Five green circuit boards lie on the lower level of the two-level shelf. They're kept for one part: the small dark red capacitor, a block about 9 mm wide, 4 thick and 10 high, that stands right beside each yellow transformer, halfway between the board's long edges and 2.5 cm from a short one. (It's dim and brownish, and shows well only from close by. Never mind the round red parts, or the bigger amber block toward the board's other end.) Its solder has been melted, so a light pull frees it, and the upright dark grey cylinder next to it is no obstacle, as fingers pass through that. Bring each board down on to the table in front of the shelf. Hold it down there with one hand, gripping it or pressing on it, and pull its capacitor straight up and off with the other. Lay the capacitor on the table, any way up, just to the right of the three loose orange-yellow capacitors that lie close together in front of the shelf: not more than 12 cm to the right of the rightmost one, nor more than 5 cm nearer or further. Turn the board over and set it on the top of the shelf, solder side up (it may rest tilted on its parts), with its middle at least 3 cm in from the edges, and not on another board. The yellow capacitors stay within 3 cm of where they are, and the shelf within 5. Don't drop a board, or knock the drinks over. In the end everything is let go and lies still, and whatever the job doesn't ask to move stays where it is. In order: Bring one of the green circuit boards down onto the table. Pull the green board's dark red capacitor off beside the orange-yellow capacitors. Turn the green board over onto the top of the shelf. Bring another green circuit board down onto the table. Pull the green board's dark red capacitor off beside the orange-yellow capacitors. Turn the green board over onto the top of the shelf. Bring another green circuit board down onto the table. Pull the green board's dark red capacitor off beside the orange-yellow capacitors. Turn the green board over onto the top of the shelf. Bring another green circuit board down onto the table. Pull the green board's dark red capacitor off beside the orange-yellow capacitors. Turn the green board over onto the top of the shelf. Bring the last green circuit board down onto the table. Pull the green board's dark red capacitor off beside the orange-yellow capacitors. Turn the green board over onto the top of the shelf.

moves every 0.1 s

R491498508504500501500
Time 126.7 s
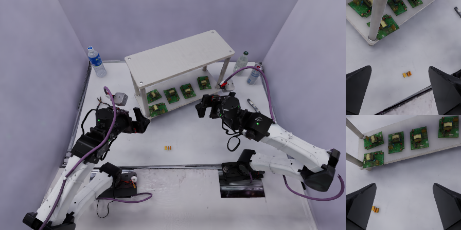C560 R539672365462538584592525530089 L469675347546543578587462469088

R482497516507499501500
R464509530511499498482
R451519542514498495482
R442534548514498491472
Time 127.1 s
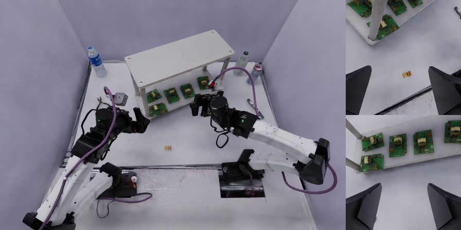C560 R530681373463539585593517532070 L469675347546543578587462469088

R440538549514497490484
R444531549513497492480
R449523549512497494490
R458509553510498499493
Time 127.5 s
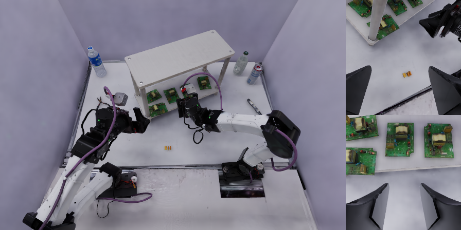C560 R515704384467545583593499538048 L469675347546543578587462469088

R462494559509499503500
R469484564509500506500
R473484564508501506500
R479486550506501505500
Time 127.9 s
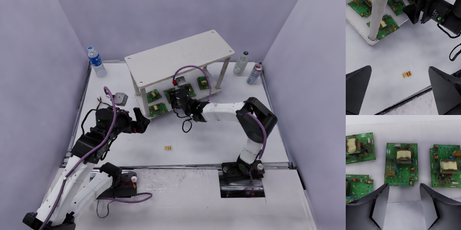C560 R508708401468543584593498536048 L469675347546543578587462469088

R484487538505501504500
R489483524505500504500
R491481517505500504500
R493481512505500504500
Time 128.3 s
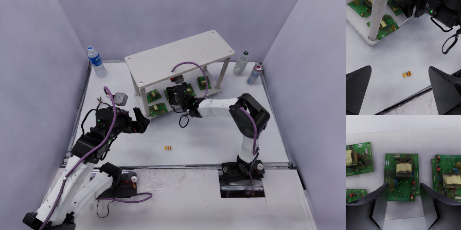C560 R506709406468543585593498536048 L469675347546543578587462469088

R494481511505500504500
R494482511505500504500
R494482511505500504500
R495484510505500504500
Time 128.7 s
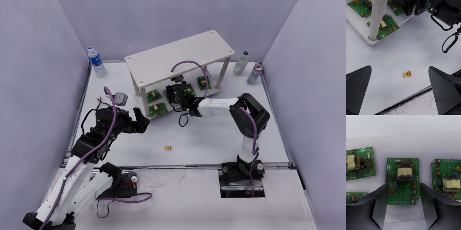C560 R505706407467540586593499536048 L469675347546543578587462469088

R497489507503500503500
R499495503
hold
hold
